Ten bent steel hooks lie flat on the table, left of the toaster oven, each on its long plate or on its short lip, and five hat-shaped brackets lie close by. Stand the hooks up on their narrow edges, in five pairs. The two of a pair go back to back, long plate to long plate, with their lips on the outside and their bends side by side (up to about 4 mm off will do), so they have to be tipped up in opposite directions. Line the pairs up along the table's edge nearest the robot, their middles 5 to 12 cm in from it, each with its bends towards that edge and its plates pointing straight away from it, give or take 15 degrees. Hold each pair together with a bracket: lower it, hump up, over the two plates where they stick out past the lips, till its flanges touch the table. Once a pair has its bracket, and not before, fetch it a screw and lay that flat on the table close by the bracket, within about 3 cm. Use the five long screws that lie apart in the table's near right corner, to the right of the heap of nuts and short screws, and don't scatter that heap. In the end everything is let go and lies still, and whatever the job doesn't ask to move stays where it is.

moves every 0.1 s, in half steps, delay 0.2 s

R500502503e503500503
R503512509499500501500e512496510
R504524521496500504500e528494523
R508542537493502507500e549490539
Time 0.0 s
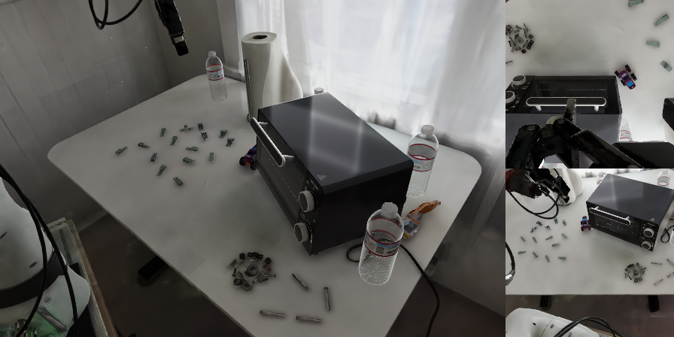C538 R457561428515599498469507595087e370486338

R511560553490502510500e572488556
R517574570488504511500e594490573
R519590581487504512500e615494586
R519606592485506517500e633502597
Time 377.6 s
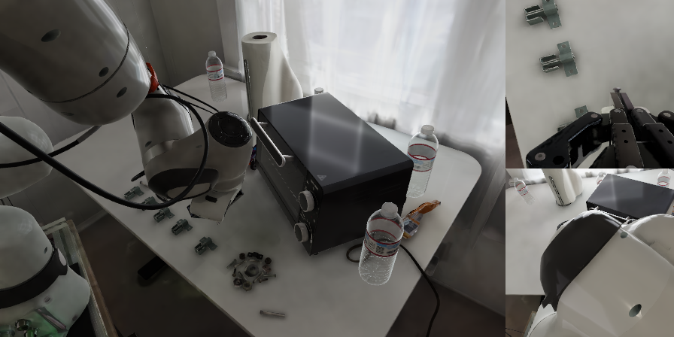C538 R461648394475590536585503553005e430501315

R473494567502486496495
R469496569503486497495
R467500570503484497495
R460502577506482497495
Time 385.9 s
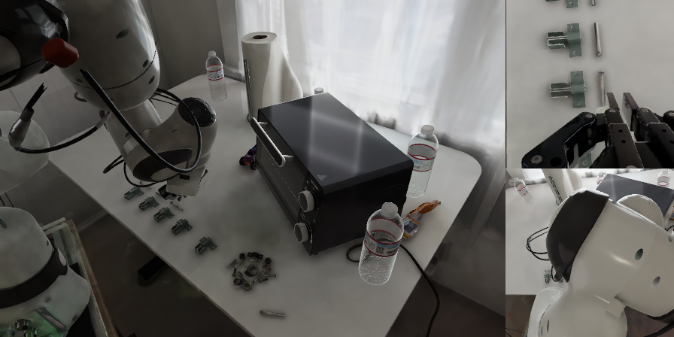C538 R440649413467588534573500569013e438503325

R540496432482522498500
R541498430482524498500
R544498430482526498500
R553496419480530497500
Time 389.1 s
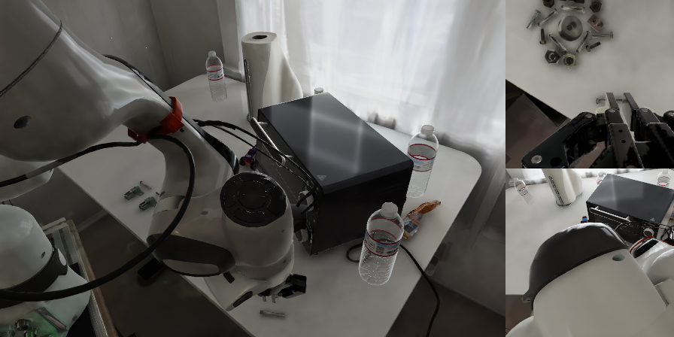C538 R494648338501597526598503483013e420497311

R558508453497524497500
R559512455497524497500
R556514460499522499500
R558514459497522497500
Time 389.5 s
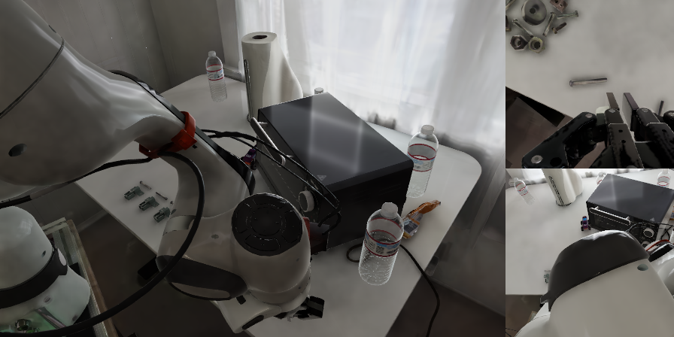C538 R500649329505597525596503472013e422499308

R555514462497520497500
R549512467497518497500
R542510477497516497500
R539512483497514497500
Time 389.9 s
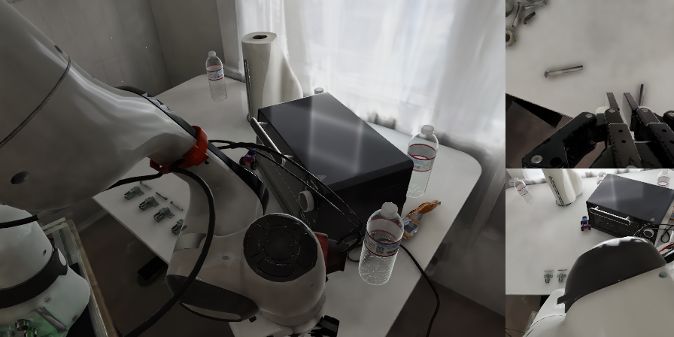C538 R506650322507597525593502464013e424502305

R534512487496512498500
R531512487496510498500
R530512488496510498500
R530512488497510497500
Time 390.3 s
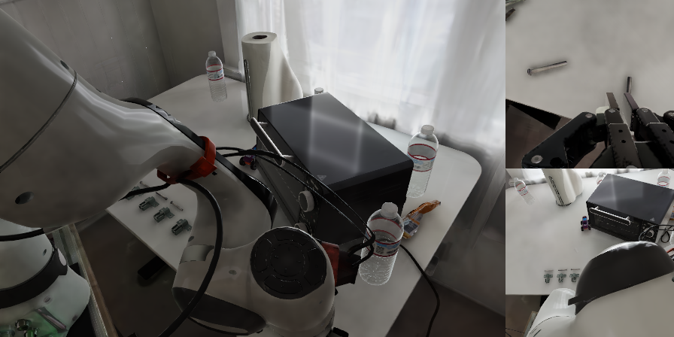C538 R508651319509596525591502459013e425504303

R529510489497510497500
R524510494496508498500
R521508496496506498500
R518506499496504498500
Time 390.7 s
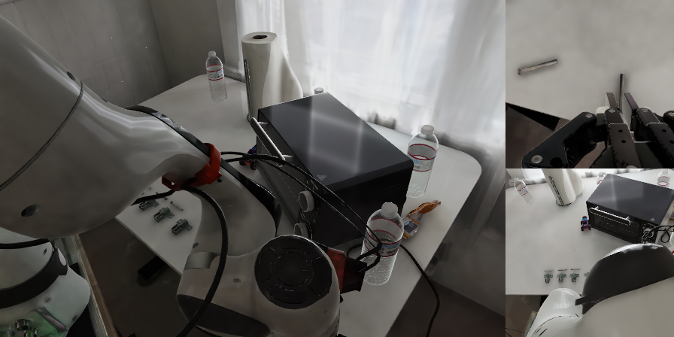C538 R510653317510596525590502457013e427505302

R520504501496504498500
R518504499496504498500
R518504499496506498500
R514504500
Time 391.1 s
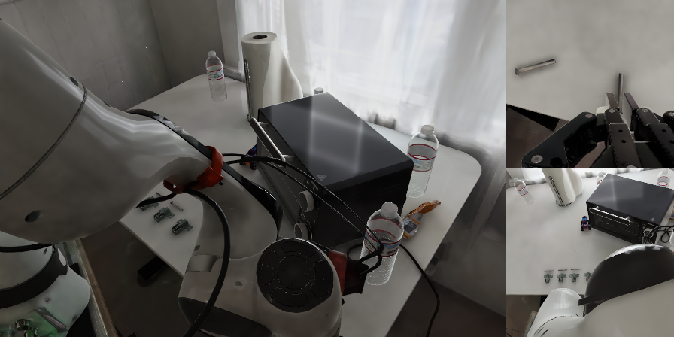C538 R510653317510596525590502457013e427506302

R510502502
R504500502
R501500499
hold
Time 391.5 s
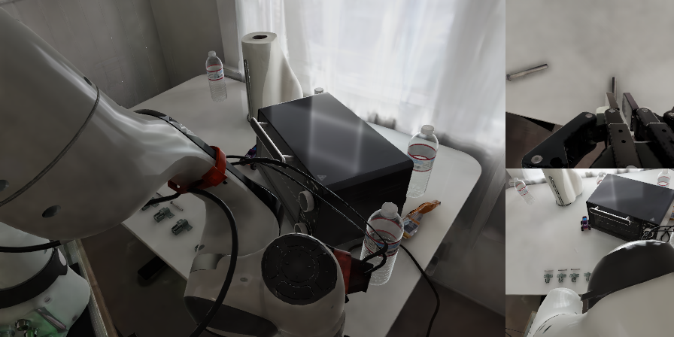C538 R512654318511597523589500455013e429506303

hold
hold
hold
hold
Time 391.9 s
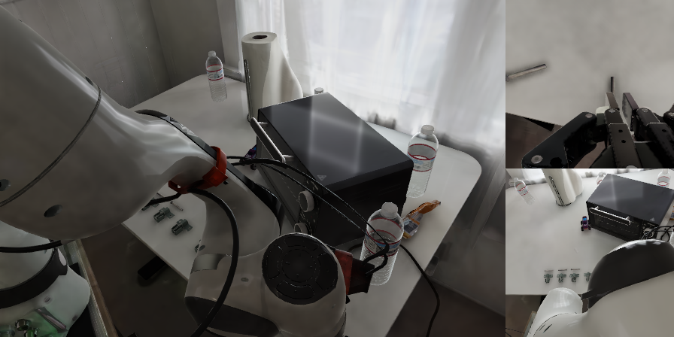C538 R513654317511597523589500454013e429506303

R501508504500498500509
R501514507500498500509
R504518510500500500508
R504518510
R505518509
R507518507
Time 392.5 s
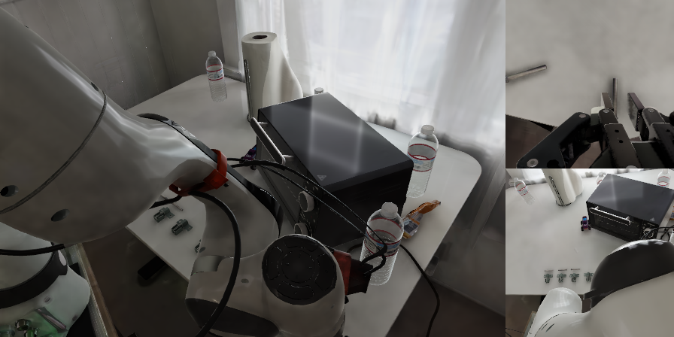C538 R513655318511597523589500455022e430507303

R506516506
R506514503
R504512502
R503508500
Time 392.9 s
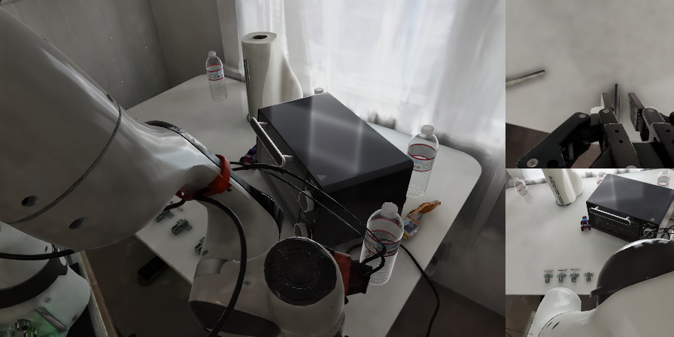C538 R513657319511597523589500455022e432508303

R503506500
hold
hold
hold
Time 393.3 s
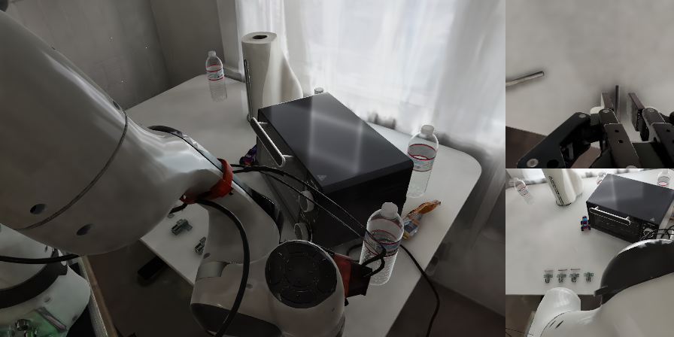C538 R513659319511597523589500455022e432509302

hold
hold
R500502500
hold
hold
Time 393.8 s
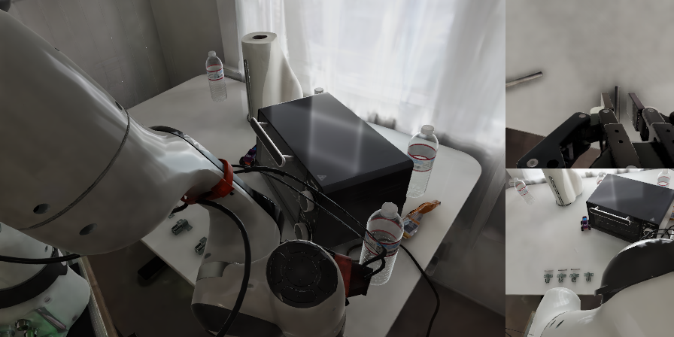C538 R513659319511597523589500455022e433509302

hold
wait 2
R500500500500500500478
R500500500500500500478
R500500500500500500480
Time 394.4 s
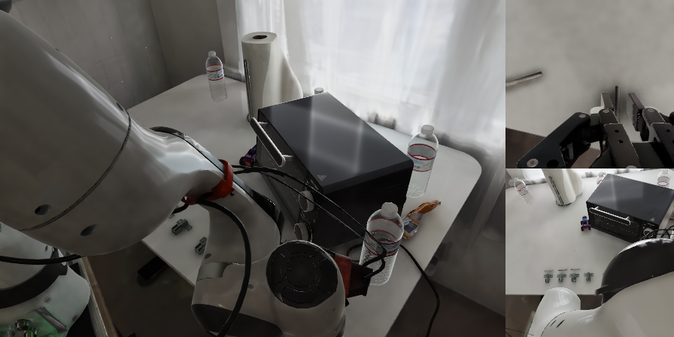C538 R513659319511597523589500455021e433510302

R500500500500500500489
R500500500500500500495
R500500500500500500495
R500500500500500500495
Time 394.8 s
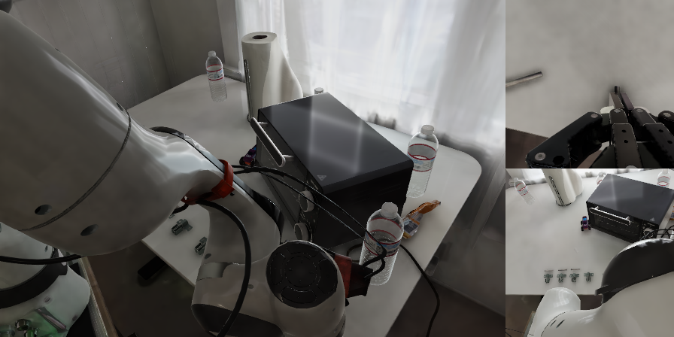C538 R513659319511597522589500454005e433509302

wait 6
R500494500
R500488500
R494470508500496500495
R488452517500492500495
R471442539499484501495
R448438552497476503495
R428442560494470506495
R415454567493464504495
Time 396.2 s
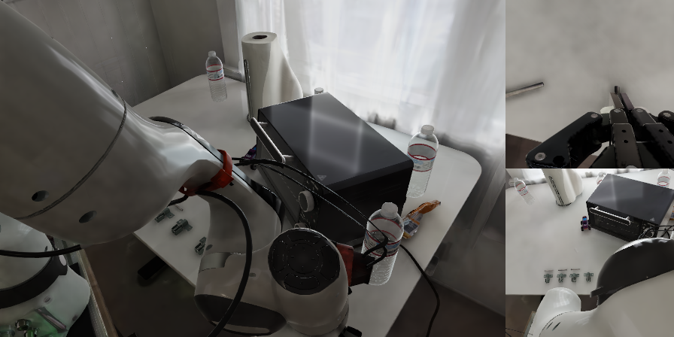C538 R515654324512596524591499458005e431507304

R409464567491462505495
R406472567491462505495
R421480545491470505495
R423482543493468504495
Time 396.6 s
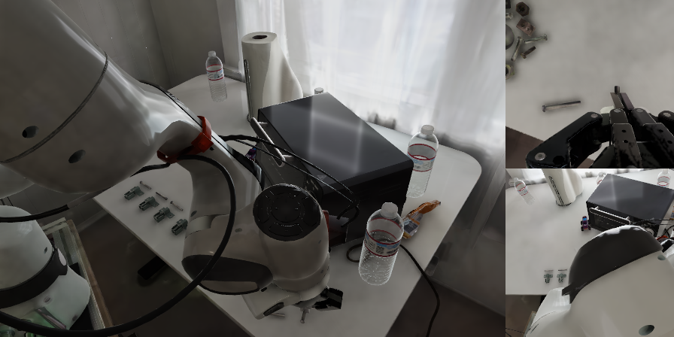C538 R507649337508597524596499473005e427502309

R424482545493466504495
R421484556493462504495
R431486541493470504495
R430488542491468503495
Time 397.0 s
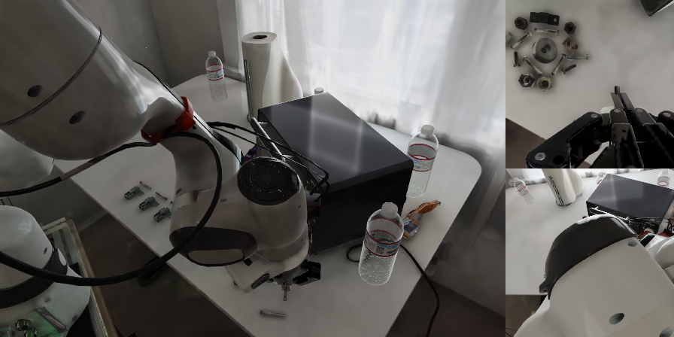C538 R500648347504597524599499486005e425498313

R428488543491466503495
R422488552491462503495
R435490537493470501495
R434494535493468501495
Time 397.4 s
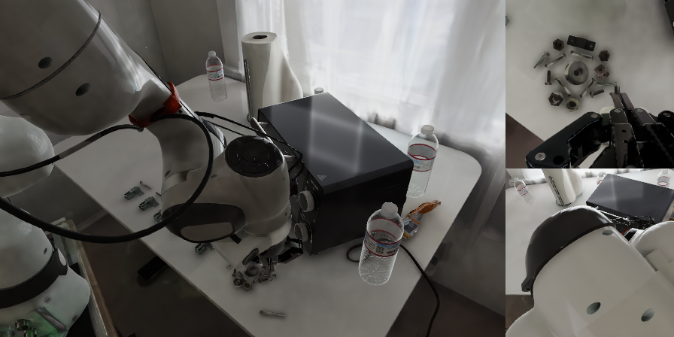C538 R492647358501597523600499501005e424496317

R434496538493466501495
R429496548494464503495
R441496534494470503495
R441498537493468501495
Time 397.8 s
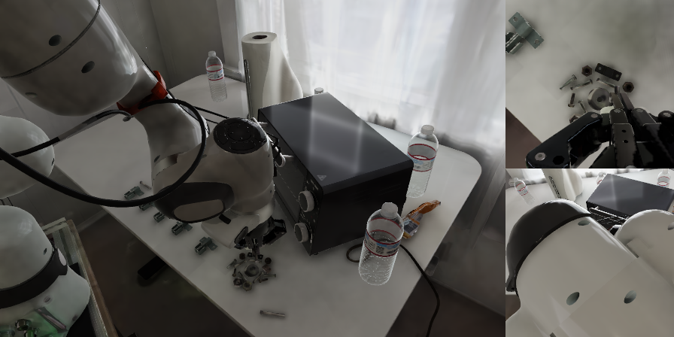C538 R485646367497597523599500515005e422495321

R440502538493466501495
R434502549493462501495
R442502538493468501495
R444504542493466501495
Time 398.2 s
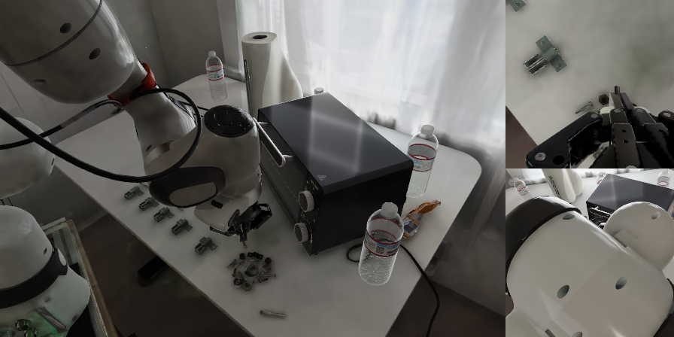C538 R478646376494597522596500528005e422494324

R442506544494464500495
R438508554494462500495
R448506541496468501495
R449508545497468500495
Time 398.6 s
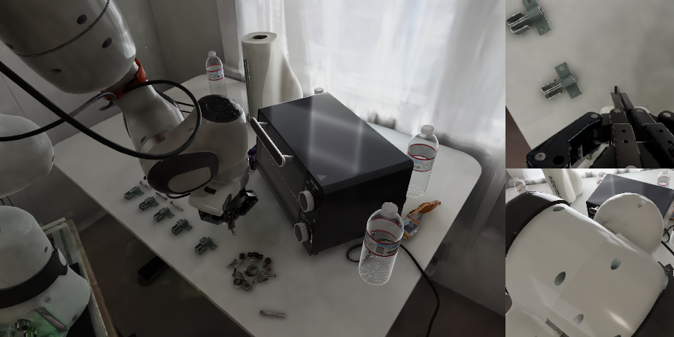C538 R472646385491597521592500539005e423494326

R449508548499466501495
R442512558499462501495
R451510547499470501495
R449516548501470501495
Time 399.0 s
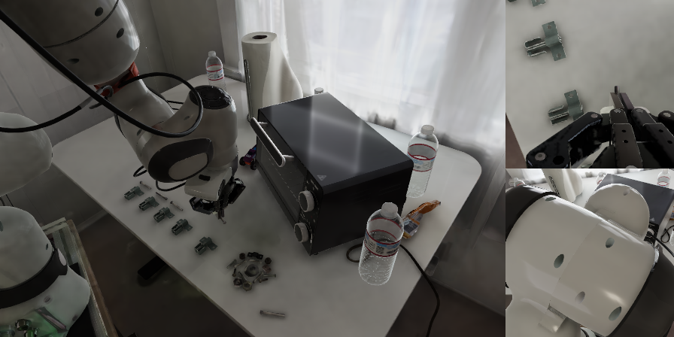C538 R464647395487597519584501554005e426494331

R452520548501470501495
R453522550503470503495
R458520551504472502495
R466522540504478502495
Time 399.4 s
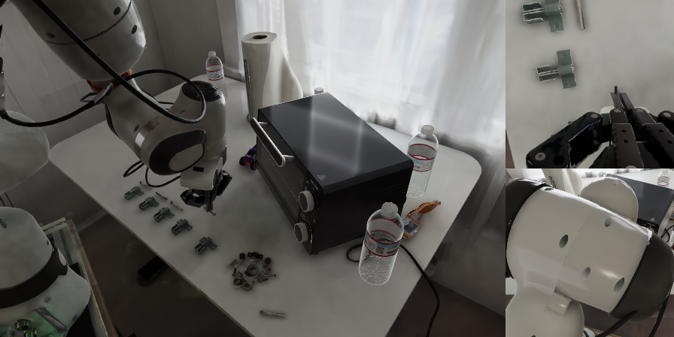C538 R457649402484597517577501564005e428495335

R472522529503484500495
R480522519501488501495
R483520514501492501495
R490516507
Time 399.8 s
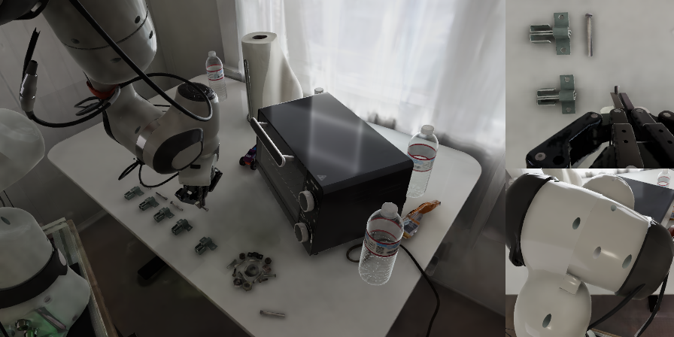C538 R451652408482597517569501572005e433498338

R493514501
R496512496
R495512491
R493512490
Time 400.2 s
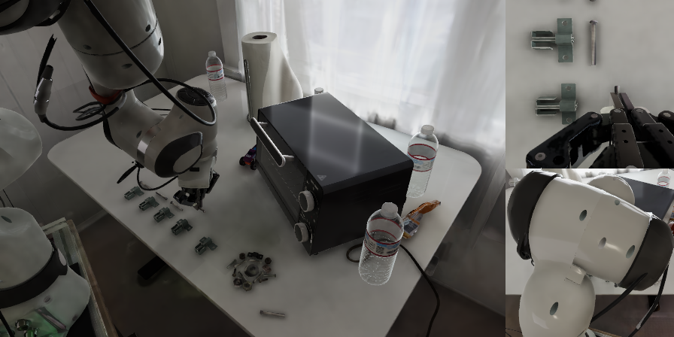C538 R449655409480597517567501574005e436499340

R490512490
R490508493
R490504496
R492500494
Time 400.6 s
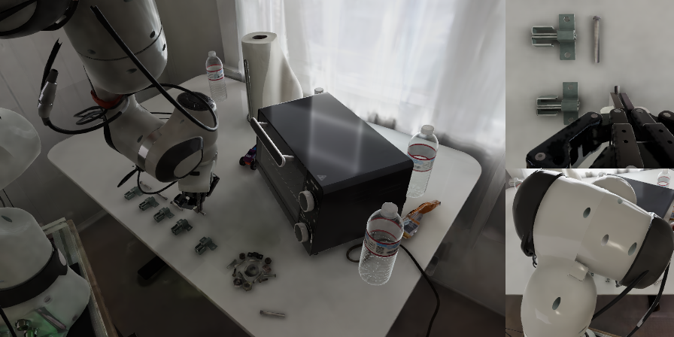C538 R449657408480597517567501574005e437500341

R493500496
R494500494
R494500494
R494498494
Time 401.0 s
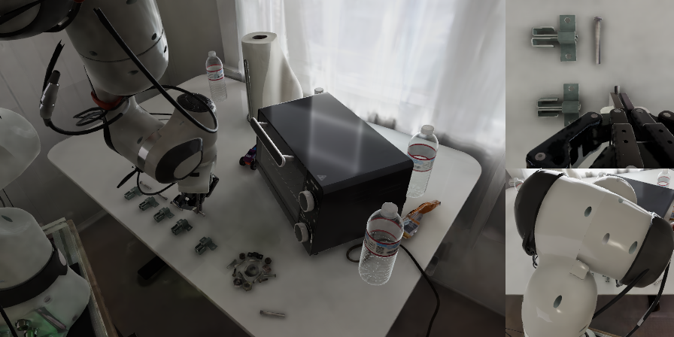C538 R449657409480597517567501574005e437501341

R497498494
R502498496
R503498497
R504498496
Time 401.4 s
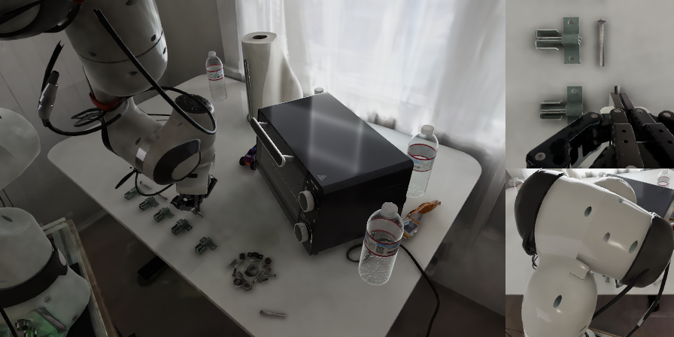C538 R447657408480596517567501574005e437501341

R504498496
R503498497
hold
hold
hold
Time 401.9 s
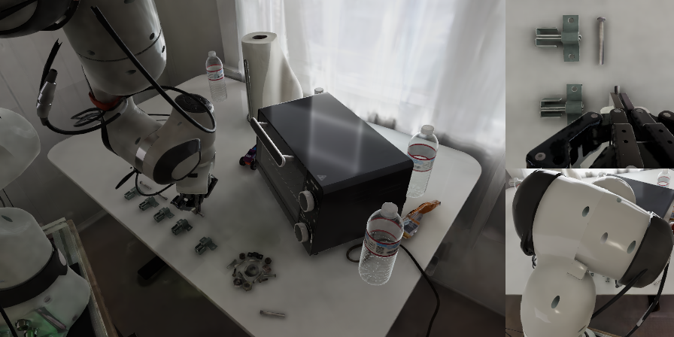C538 R448657408481597517567500574005e437500341

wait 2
R494504497
R492506494
R490508490
R489510488
R489510488
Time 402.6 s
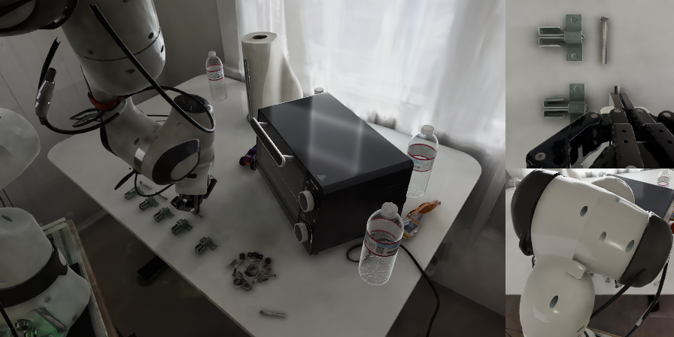C538 R447657407481597516567501574005e436500341

R492508491
R494506494
hold
hold
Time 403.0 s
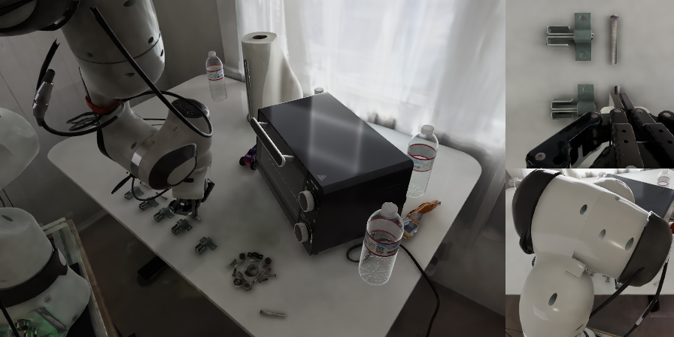C538 R446659405480597516567501574005e437500342

hold
hold
R500500500500498500514
R500500500500498500508
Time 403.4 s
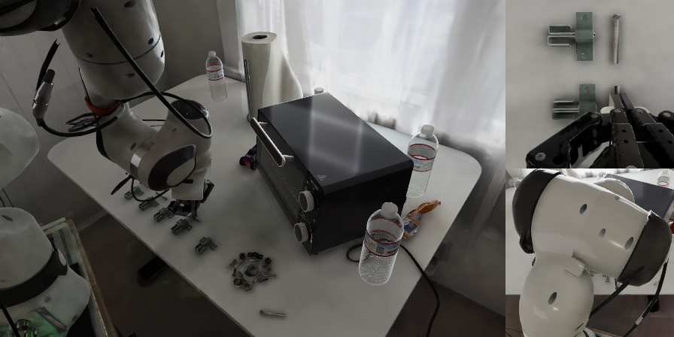C538 R446659405481597516567501574005e437500342

R500500500500500500508
hold
hold
hold
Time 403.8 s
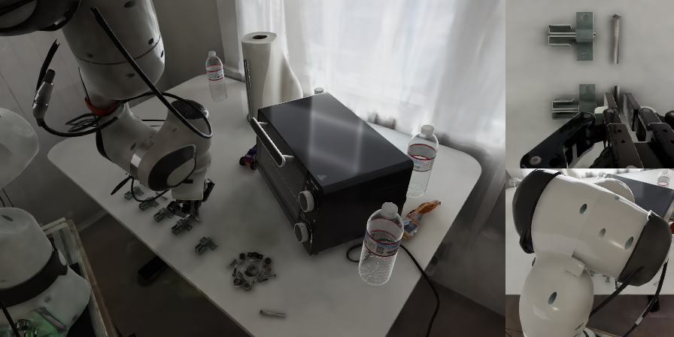C538 R446659405481597516567501575013e437500342

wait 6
R501498501
R501494501
R503486503
R504478504
R511464497500498500500
R517454486499496499500
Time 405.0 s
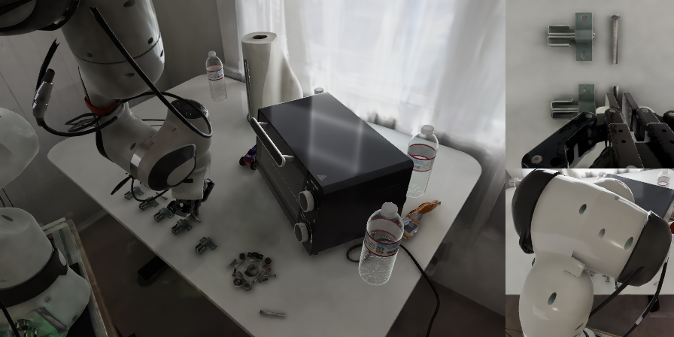C538 R446658406481597517567500575013e436500341

R532454456497490497500
R546458432494484494500
R547466422494482494500
R550474416494480494500
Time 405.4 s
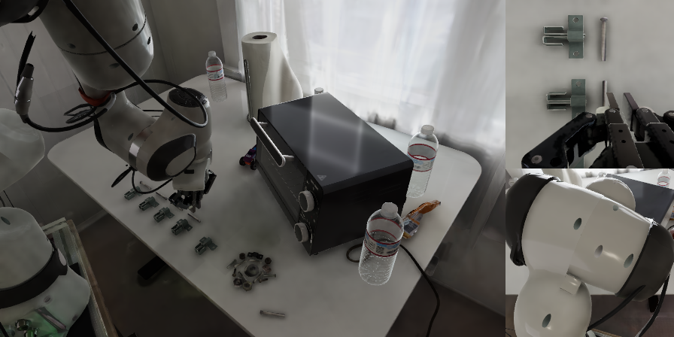C538 R450652404483597517565498576013e431497336

R550480416497478494500
R553482414497478494500
R540486435499480496500
R543488435497480494500
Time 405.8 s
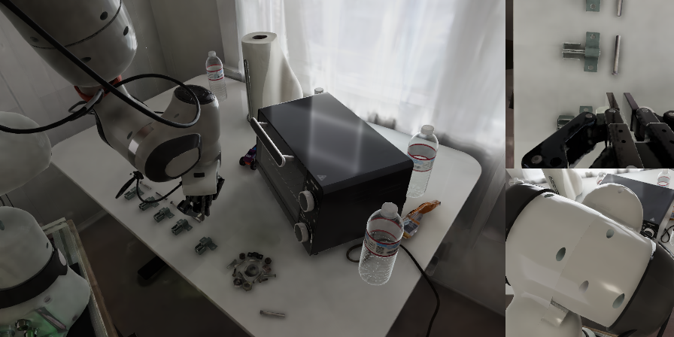C538 R457649392486598513560498580013e425494331

R546490432497478494500
R554488424496474493500e481500460
R548488438497478494500e487502463
R554488438499478493500
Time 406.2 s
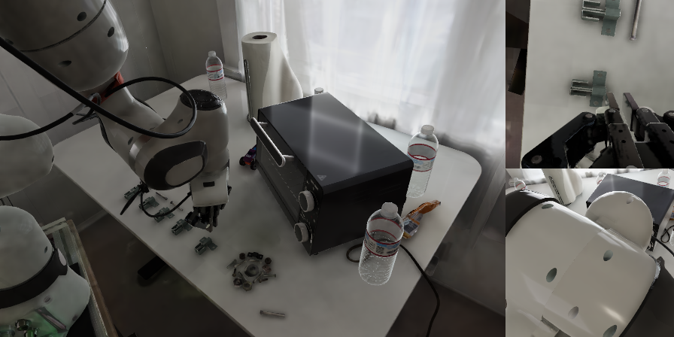C538 R462648384487599511555498584013e422493327

R558490436499478493500
R566490427499476493500
R557492441499480496500
R560494435499480496500
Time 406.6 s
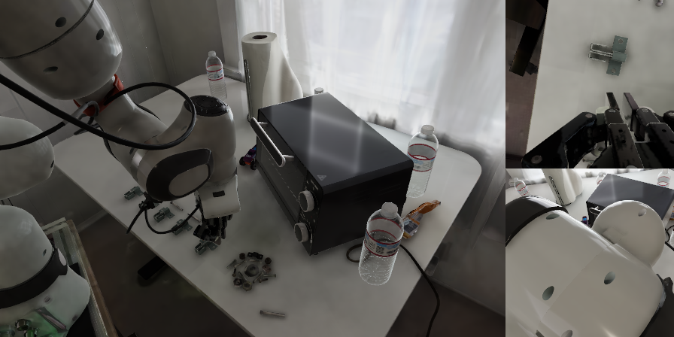C538 R468648374491599508548497588013e420493324

R561498431499478496500
R567498422497476494500
R555498439499480496500
R554502438500480497500
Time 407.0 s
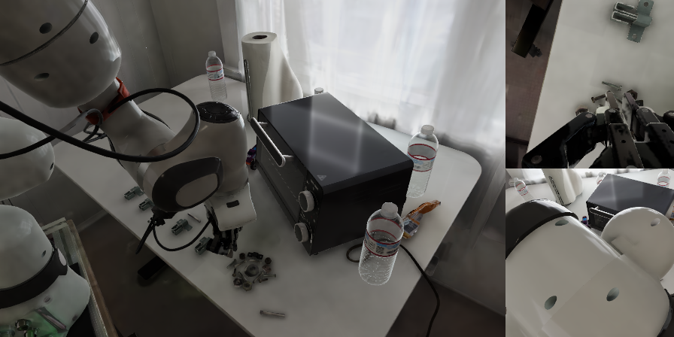C538 R476648363494600504540498592013e420493322

R557506435500478497500
R563510427500476497500
R554508443501480499500
R552514448501480499500
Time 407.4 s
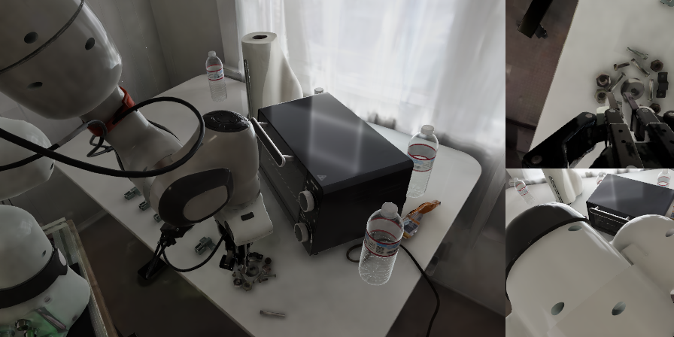C538 R482648354497600501534500594013e420494319

R549516453501480499500
R546518453500480500500
R545518457500482500500
R539516466501484501500
